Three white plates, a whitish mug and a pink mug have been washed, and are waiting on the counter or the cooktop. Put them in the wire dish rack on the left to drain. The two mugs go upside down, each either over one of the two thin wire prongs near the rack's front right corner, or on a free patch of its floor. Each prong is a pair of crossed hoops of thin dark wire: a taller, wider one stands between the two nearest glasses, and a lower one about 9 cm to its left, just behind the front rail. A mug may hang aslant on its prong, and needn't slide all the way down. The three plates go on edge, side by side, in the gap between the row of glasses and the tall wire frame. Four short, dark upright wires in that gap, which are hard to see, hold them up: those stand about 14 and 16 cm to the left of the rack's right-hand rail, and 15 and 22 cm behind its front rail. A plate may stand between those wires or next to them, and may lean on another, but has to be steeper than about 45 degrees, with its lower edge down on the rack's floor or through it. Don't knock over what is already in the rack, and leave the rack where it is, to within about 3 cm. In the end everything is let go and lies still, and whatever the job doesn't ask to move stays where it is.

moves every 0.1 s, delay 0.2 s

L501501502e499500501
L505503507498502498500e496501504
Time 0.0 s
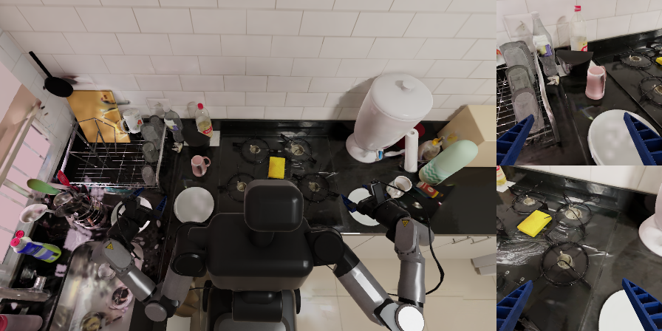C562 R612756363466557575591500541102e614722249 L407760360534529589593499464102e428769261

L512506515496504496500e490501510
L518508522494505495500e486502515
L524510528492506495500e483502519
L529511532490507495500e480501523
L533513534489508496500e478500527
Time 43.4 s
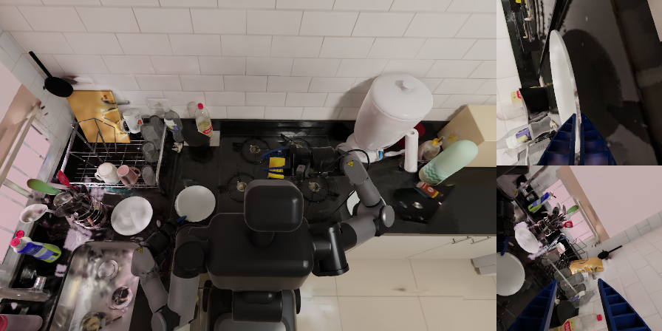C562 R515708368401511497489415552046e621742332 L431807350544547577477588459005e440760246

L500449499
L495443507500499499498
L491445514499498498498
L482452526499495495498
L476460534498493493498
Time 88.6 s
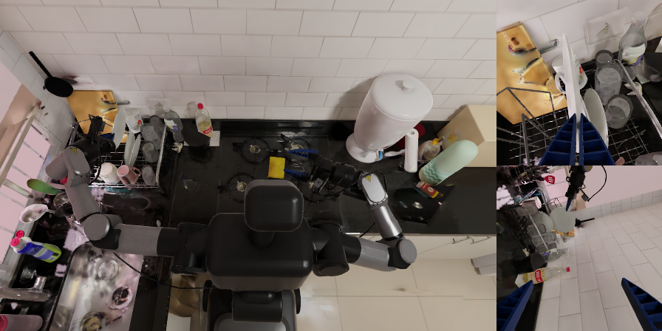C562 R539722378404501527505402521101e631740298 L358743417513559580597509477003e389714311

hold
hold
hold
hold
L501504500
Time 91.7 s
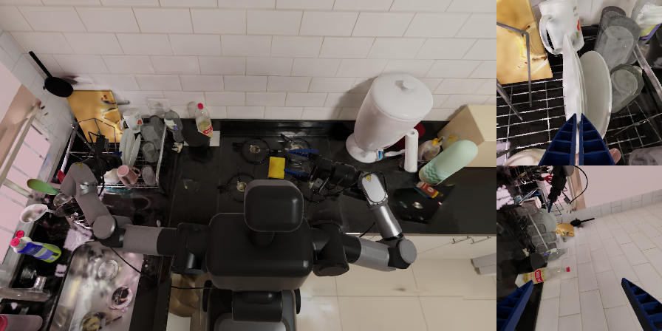C562 R539722378404501527505402521101e631740298 L356770414517562577598493484003e390727314

L500506500
L501505500
L501505500
L501506499
L501506499
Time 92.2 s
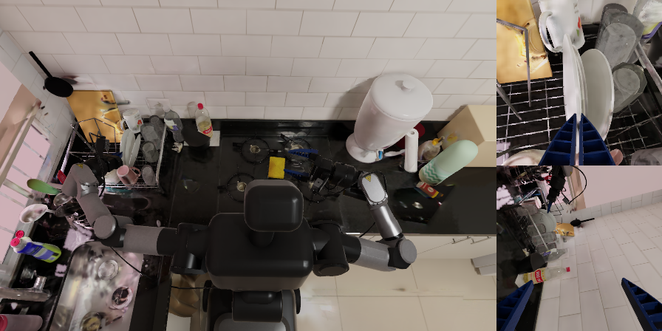C562 R539722378404501527505402521101e631740298 L356772414517561577598493484003e390728315

L501507499
L501505499
L500504499
L501503499
L501503499
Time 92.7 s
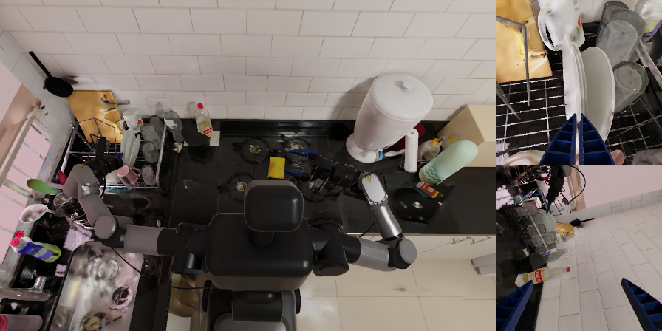C562 R539722378404501527505402521101e631740298 L356774415517561577598493484003e390729315

L501503499
L501503499
L501502499
L501502499
L501502499
L501502499
L501501500500500501514
L500501500500500501508
L496484485
L491467471
L490454471
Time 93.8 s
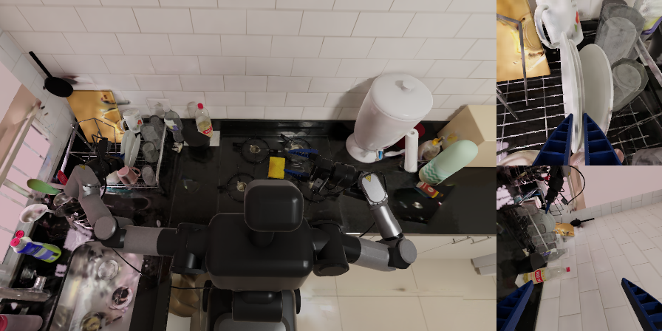C562 R539722378404501527505402521101e631740298 L356774413518561577598493483011e390729313

L493452477
L497469489
L499490497
hold
hold
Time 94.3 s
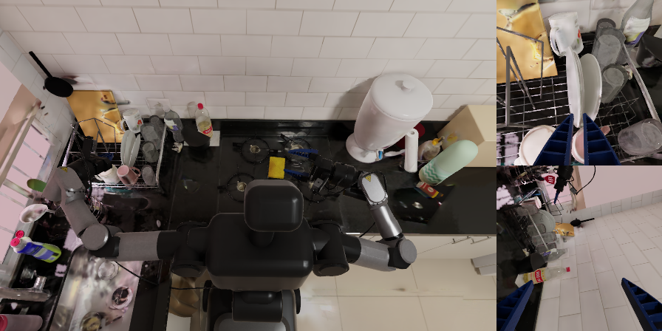C562 R539722378404501527505402521101e631740298 L353756403517561577598493483011e388719304

hold
hold
hold
hold
L499499501500500500540
L499499500500500500540
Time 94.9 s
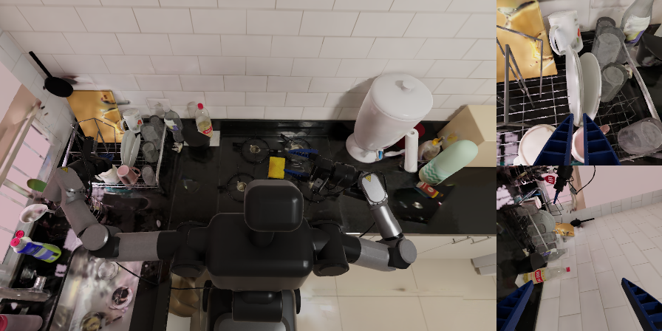C562 R539722378404501527505402521101e631740298 L353757403517561577598493483011e388719303

L500499500500500500540
L500500500500500500540
L500500500500500500540
L500500500500500500532
L500500500500500500517
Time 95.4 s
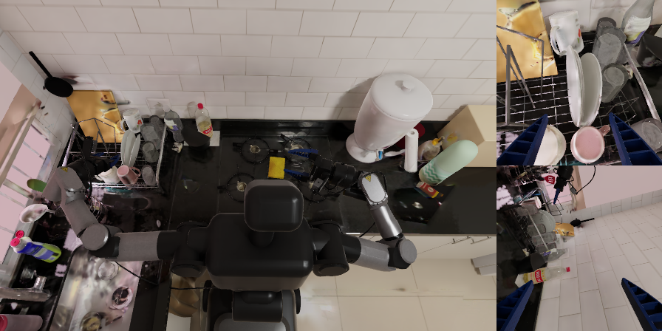C562 R539722378404501527505402521101e631740298 L353756403517561577598493484077e388719303

L500500500500500500506
hold
hold
hold
hold
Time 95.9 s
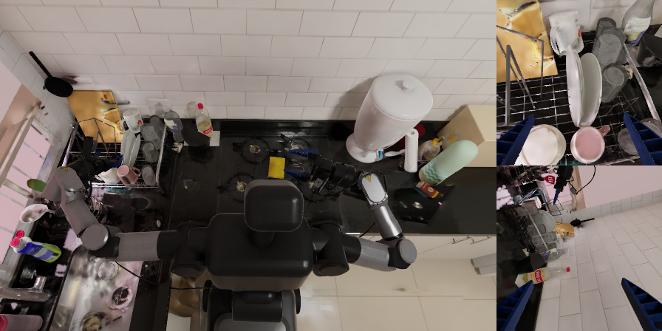C562 R539722378404501527505402521101e631740298 L353756403517561577598493484101e388719303

hold
hold
hold
hold
hold
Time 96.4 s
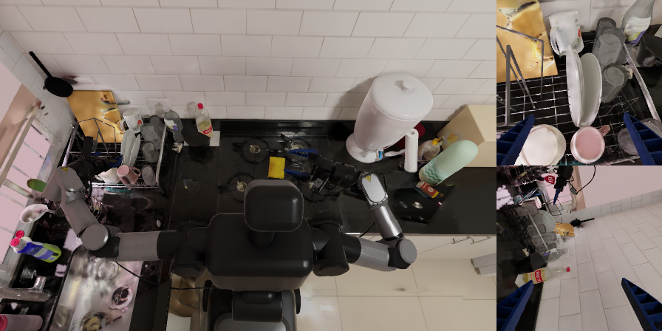C562 R539722378404501527505402521101e631740298 L353756403517561577598493484101e388719303

hold
hold
hold
hold
